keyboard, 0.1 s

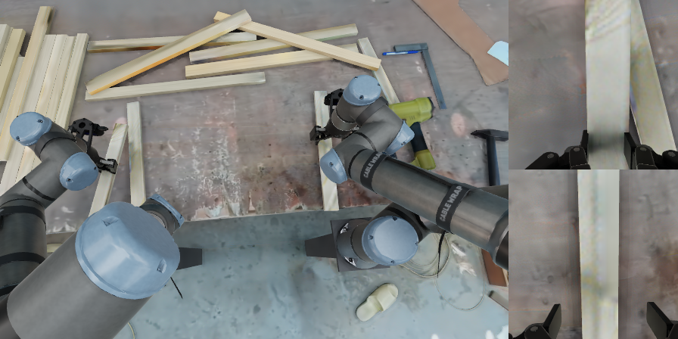R 247 842 363, 0 100 0, 100 0 1, 88. L -494 819 259, 0 100 0, 99 0 -10, 38. Camera 895, -1 95 30, 100 1 0

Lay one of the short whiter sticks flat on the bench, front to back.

L> d2 w2 x38
